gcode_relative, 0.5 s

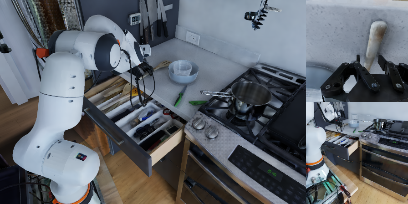R 575 512 17, 48 14 -86, -29 96 0, 49. Camera 77 -434 720, 37 65 -66, 87 -49 -1

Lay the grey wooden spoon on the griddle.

G91 G1 X0.4 Y0.0 Z0.1 A0.0 B0.0 C0.0 S49.1
